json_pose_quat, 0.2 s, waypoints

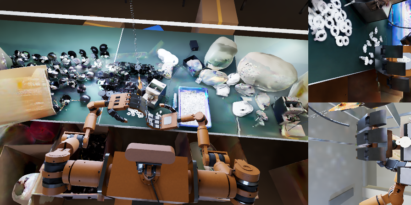R 510 -15 167, 19 44 88, 76 -63 15, 77, tips -132 -44 138, -186 -135 125, -161 -163 124, -129 -184 116. L 448 178 144, -14 -24 -96, 70 -71 7, 111, tips -133 43 140, -206 169 111, -180 198 110, -149 221 101. Camera -100 -12 1269, 52 2 -86, 8 -100 2
{"right": {"position": [0.510, -0.015, 0.167], "rotation": [0.398, -0.180, -0.166, -0.884], "gripper": 0.077, "thumb": [-0.132, -0.044, 0.138], "index": [-0.186, -0.135, 0.125], "middle": [-0.161, -0.163, 0.124], "ring": [-0.129, -0.184, 0.116]}, "left": {"position": [0.448, 0.178, 0.144], "rotation": [0.083, 0.918, 0.372, -0.113], "gripper": 0.111, "thumb": [-0.133, 0.043, 0.140], "index": [-0.206, 0.169, 0.111], "middle": [-0.180, 0.198, 0.110], "ring": [-0.149, 0.221, 0.101]}}

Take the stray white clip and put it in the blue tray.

{"right": {"position": [0.510, -0.015, 0.166], "rotation": [0.395, -0.175, -0.168, -0.886], "gripper": 0.075, "thumb": [-0.132, -0.044, 0.139], "index": [-0.187, -0.135, 0.126]}, "left": {"position": [0.447, 0.193, 0.164], "rotation": [0.084, 0.916, 0.375, -0.116], "index": [-0.206, 0.169, 0.110], "middle": [-0.179, 0.198, 0.109], "ring": [-0.148, 0.221, 0.101]}}
